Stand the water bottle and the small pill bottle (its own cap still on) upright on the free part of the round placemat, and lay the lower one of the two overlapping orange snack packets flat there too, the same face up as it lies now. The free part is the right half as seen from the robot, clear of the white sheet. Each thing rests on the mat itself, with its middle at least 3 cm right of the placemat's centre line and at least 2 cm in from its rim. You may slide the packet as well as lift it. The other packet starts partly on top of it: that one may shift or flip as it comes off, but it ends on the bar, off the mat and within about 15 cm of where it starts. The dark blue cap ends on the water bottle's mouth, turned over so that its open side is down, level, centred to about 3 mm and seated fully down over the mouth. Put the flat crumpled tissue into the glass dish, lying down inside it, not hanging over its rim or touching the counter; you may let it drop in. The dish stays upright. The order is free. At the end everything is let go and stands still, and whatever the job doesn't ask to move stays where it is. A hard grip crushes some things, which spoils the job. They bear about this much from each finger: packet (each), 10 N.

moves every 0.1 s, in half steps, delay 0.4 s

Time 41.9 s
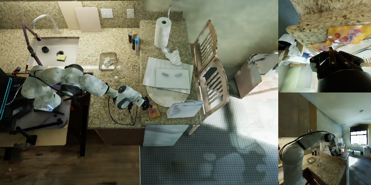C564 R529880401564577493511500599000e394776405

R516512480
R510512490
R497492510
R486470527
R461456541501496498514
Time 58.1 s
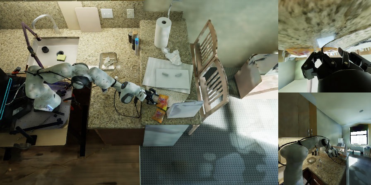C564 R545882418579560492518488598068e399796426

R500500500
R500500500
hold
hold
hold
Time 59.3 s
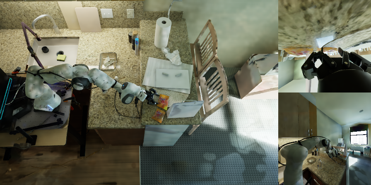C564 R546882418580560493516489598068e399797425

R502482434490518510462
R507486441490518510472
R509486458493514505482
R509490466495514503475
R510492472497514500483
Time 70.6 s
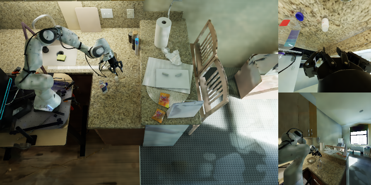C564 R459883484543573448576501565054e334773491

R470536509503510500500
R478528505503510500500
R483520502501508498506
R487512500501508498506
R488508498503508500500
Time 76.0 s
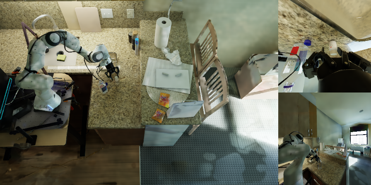C564 R447908484535577446584501555061e337783494

R509508502
hold
R496498505
R495496503
R494496501
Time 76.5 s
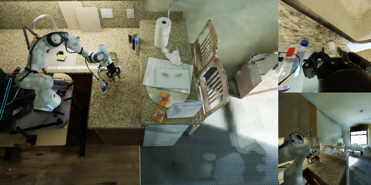C564 R450910484536576446583500556061e339785494

R494496498
R494496498
R494496498
R494496498
R494496498
R494496498
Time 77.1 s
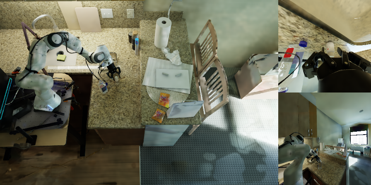C564 R451910485536576446583500556061e339787494

R494496498
R494496498
R494496498
R494496498
R497494497
R498496499
R501496498
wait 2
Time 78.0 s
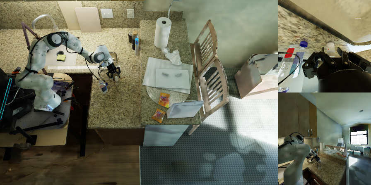C564 R450910485536576446583500556061e339786494

R501500498500498500460
R500500500500498500460
R500500500500498500460
R502500501500500500460
R502500501500500500463
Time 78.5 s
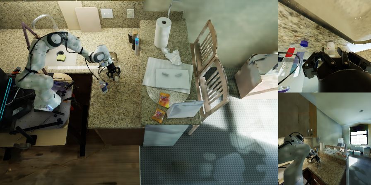C564 R450910485536576446583500556059e339786494

R502500501500500500467
R502500501500500500467
R502500501500500500468
hold
hold
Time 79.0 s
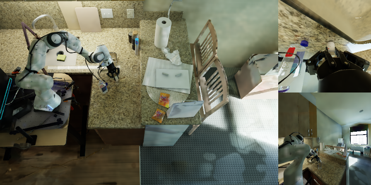C564 R450910485536576446583501556033e338785494

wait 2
R502488501
R502476501
R500454500
R498434499
R497412495
R496396492
R498404490
R497416487
R494448488
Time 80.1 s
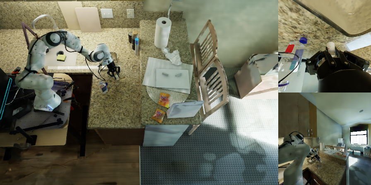C564 R452904486537577447583499556033e338782494

R492472488
R490490490
R491496492
R492498494
R495496496
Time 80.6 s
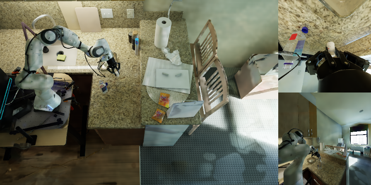C564 R453889485536577448583499556033e336773491

R497496497
R498496499
hold
hold
hold
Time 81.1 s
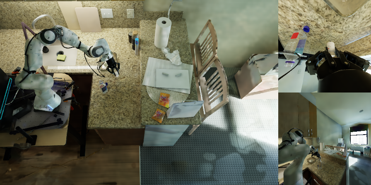C564 R452889485536577447582501557033e335772491

hold
hold
hold
hold
hold
hold
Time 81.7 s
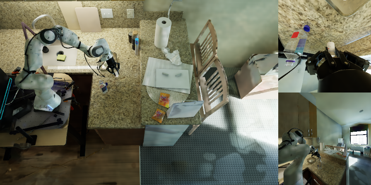C564 R452888484536576446582501557033e335772491

R512480494500494500490
R524460489500488500490
R546428478500478500490
R564406472502470501490
R584402460503462503490
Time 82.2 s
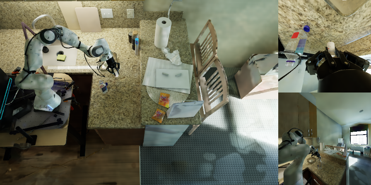C564 R452888484536576446583501556033e335771490

R598408453503460505490
R598434453505462507490
R598456456505464507490
R596470462503466505490
R568486480502474504490
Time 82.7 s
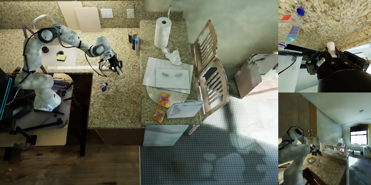C564 R463874480544574449575500566033e337765487

R567494488502474504490
R574496491503472503490
R591494487503470503490
R579494489502476501490
R585494481502476501490
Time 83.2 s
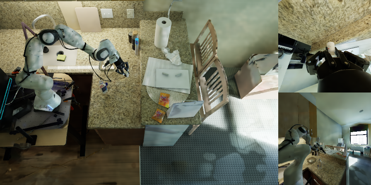C564 R478864469550575457565501576033e346759480

R588496484502474501490
R598500482502472501490
R581502486502476501490
R585502481502476501490
R589504482500474500490
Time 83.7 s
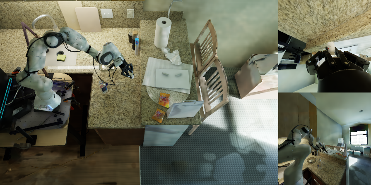C564 R490863464554576463556501583033e355759475

R598504482500472500490
R579506485500476500490
R586508480500476500490
R590512478498474499490
R600514476498472499490
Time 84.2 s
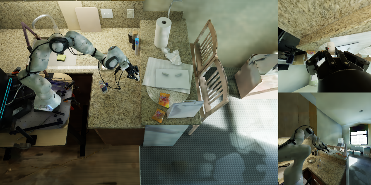C564 R503862459557576470547500588033e366760467

R583516480498476499490
R590522475498476499490
R596528475497474497490
R605534472497472497490
R589534477498476496490
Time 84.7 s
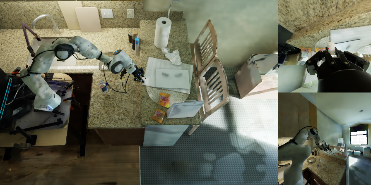C564 R516861453559577477537500593033e376762457

R592540472498476496490
R597546473498472496490
R605550472498468496490
R587548476498476496490
R585558471500476497490
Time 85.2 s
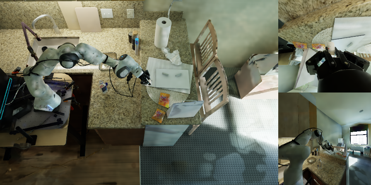C564 R528860447561577483527500596033e385766446

R579566476498476499490
R571568483498476499490
R558574483498482499490
R543576486500488497490
R532576493498490499490
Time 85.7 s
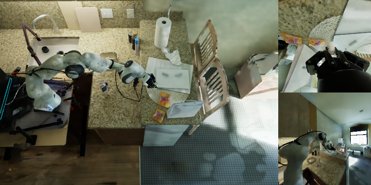C564 R541862442564577492513500599033e393776435

R521564499498492499490
R516558500500494500490
R513554497
R509554495
R506556492
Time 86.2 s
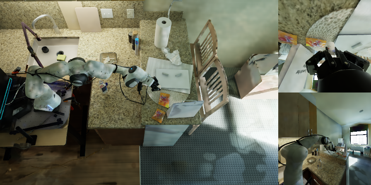C564 R548869440564577496505500600033e397787428

R504558493
R502558494
R504552495
R504546495
R507542495
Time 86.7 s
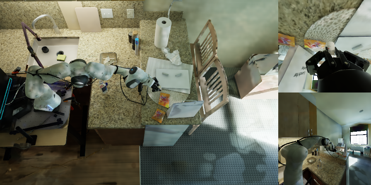C564 R549872440564577497505500600033e398791428

R507538495
R507538495
R505538494
R504536495
R504528495
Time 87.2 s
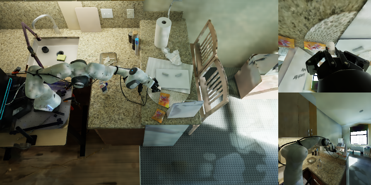C564 R548875440564577497505500600033e398793428

R504516501
R505504504
R499500504
R497500503
R496500502
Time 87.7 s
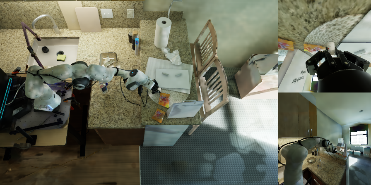C564 R549879439564577497503501600033e399796427

R496500502
R496500502
R496502502
R496502502
R496502502
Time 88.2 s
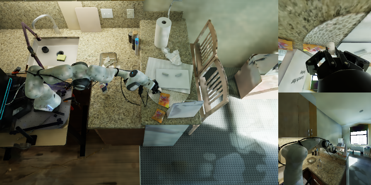C564 R549879439564576498503500600033e399798427

R496502502
R496502502
R496502502
R496502502
R496500502
R496502502500500500515
R496502502499500502515
R479482501499500502515
R466458501500500500508
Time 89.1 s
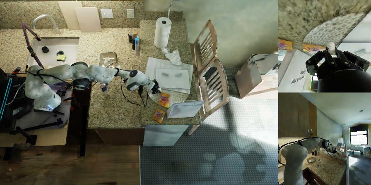C564 R549879439565576498503500600033e399798427

R439418496
R414386492497502503500
R393364492498502509500
R405392493498504512500
R394390494498504512500
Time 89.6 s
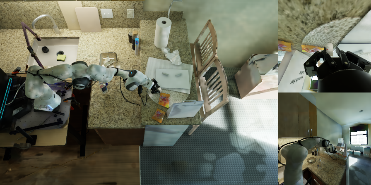C564 R548879441565576500502499600048e398794428

R380402495497502513500
R362404498499500514500
R359418499497500513500
R361434500497500513500
R366450499496500512500
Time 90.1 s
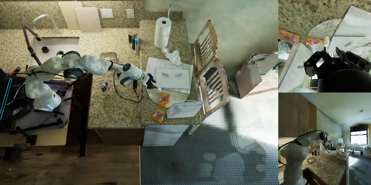C564 R536859443564576500501499600048e391769429

R394466496498502509500
R400472496498502506504
R403474496498502506500
R398474499
R418474500
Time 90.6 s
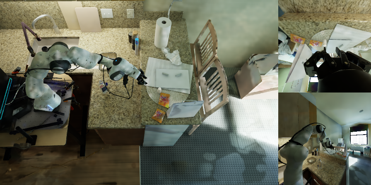C564 R516848445559580501498500600048e378748430

R415474500500502503500
R412474503
R405476503500502503500
R422476501
R418476503
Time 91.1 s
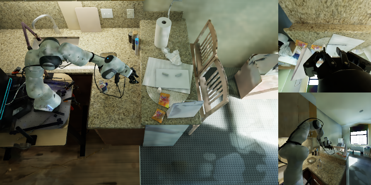C564 R500846447556583501497501600052e367739430

R415478503502502501500
R408480505
R425480503
R422478504502502501500
R419478504
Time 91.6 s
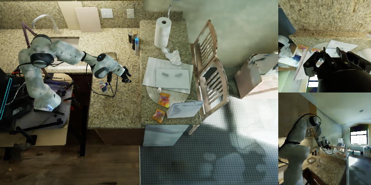C564 R484846448553584501496501600052e357732429

R411480505500502503500
R428480503
R423480502500504503505
R420482500499504502505
R413486499
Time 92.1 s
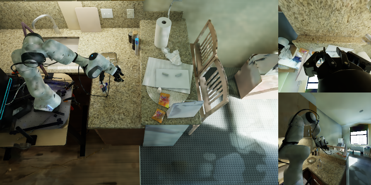C564 R469846450551586502495501600052e348727426

R431484496499504502500
R430486494
R427488495496504502500
R416494499496504502500
R436490497497506500500
